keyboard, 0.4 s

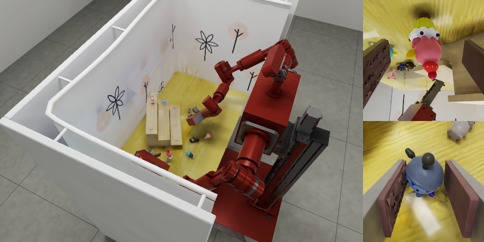R 65 1264 964, -39 79 48, 79 1 62, 28. L -89 1222 661, 39 72 58, -82 -1 57, 57. Camera 1302, 0 80 59, 100 0 0

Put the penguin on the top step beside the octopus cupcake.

R> a30 r59 s8 q10 x12 L> d11 f18 w14 z3
